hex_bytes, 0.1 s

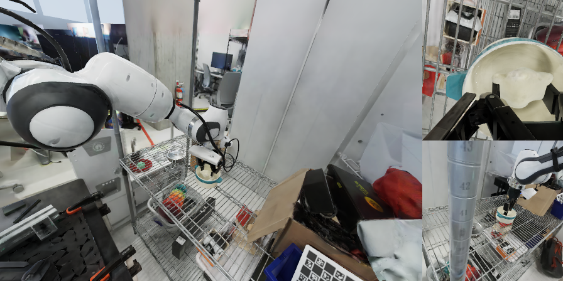R 47 530 600, -2 100 -1, -89 -1 45, 50. Camera 587, 6 49 87, 99 -12 0

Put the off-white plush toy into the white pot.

7FF80181A800800800E02
